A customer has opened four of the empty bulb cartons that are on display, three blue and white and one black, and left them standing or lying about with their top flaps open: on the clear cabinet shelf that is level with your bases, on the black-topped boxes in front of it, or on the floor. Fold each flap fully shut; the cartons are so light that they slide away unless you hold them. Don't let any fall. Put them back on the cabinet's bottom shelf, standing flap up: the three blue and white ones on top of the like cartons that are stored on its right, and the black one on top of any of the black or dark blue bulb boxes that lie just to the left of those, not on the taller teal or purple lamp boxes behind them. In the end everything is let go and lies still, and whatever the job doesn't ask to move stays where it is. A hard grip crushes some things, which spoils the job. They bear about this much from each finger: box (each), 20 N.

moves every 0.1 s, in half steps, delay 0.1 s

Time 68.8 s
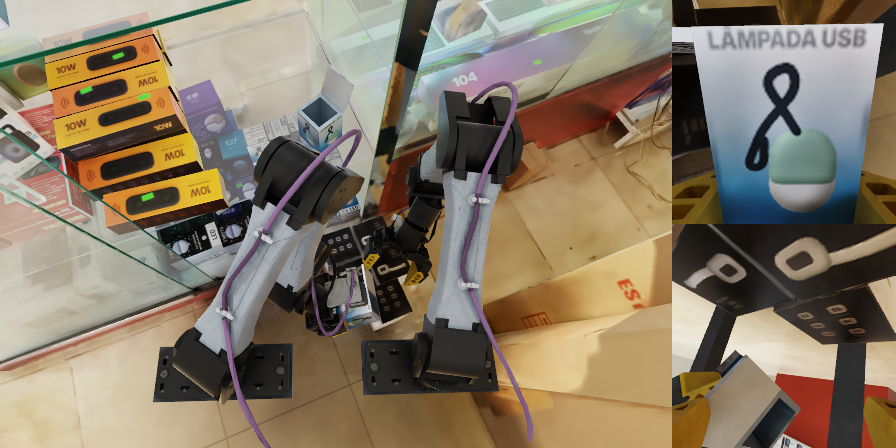C569 R532705300460569440591524467086 L508707277555582483510474404055

R542478519487480505500 L447450413497570503500
R552464482477472514500 L486456474512562514500
R556452454471466520500 L511464521524552524500
R534454422464462524500 L538466562538528535500
R512462405461462524500 L552468588548504542500
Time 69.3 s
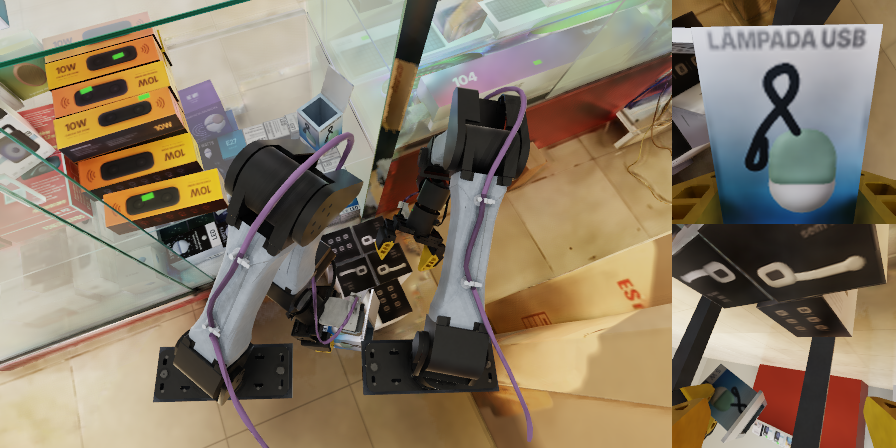C569 R540702305465567434594526477086 L505699269546584471477480405055

R490478420468474520500 L544474568537492531500
R475488439475488515500 L532482543523490519500
R479492461483494509500 L504496522511490515500
R485492475489498506500 L492498517506492514500
R489492479490500505500 L495496520506494511500
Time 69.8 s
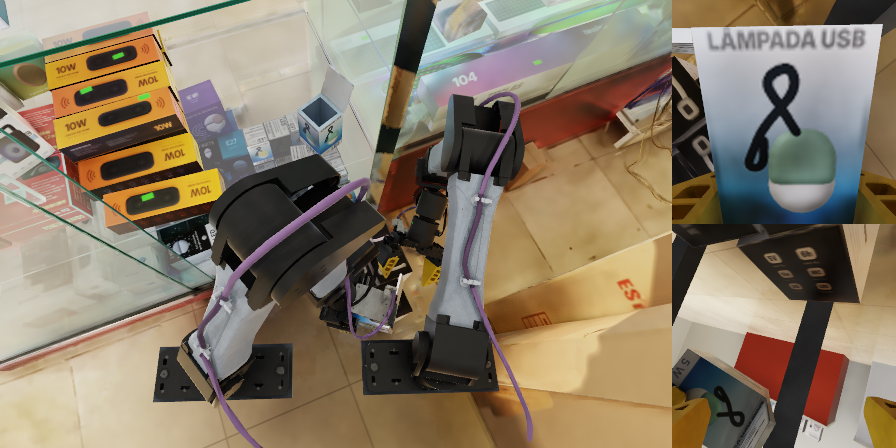C569 R541699295469554421593533485086 L517694279538592487472498404055

R491492481490500505500 L497496519507494510500
R489492482490500505500 L498496520507496507500
R489492482490500505500 L498494520507496507500
R491492483492500503500 L501494517507496507500
R492494488494500503500 L501494514504498504500
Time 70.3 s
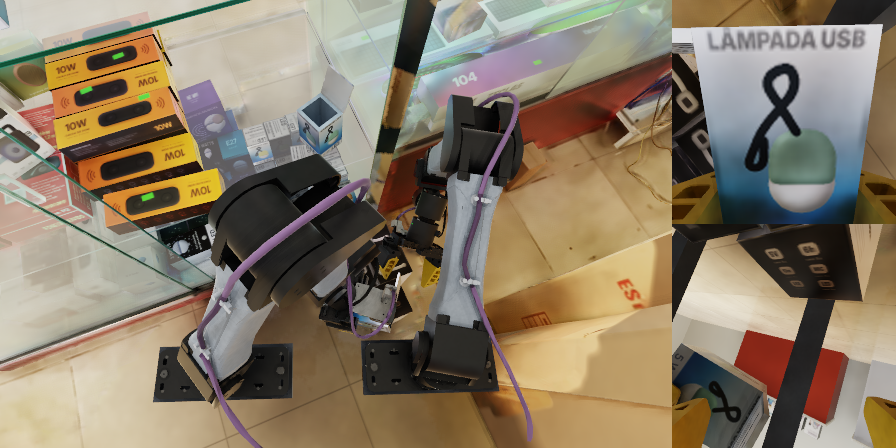C569 R540699294469552420593533486086 L516694279536593488474498403055

R493496493 L500496508
R496498499
hold
hold
hold
